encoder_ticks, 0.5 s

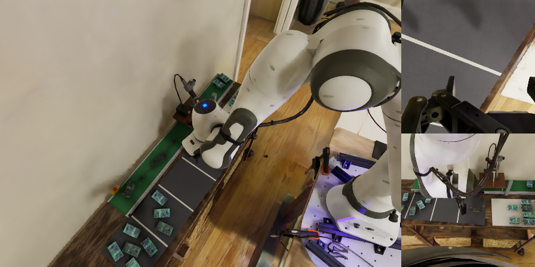R joints 2 37 5 -127 6 160 -108, 492 79 87, -11 7 -99, -94 -34 8, 88. Camera 311 430 993, 27 -43 -86, -85 -53 0
2076,2468,2108,603,2112,3865,814,88

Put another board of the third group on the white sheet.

2130,2525,2136,696,2106,3840,834,88
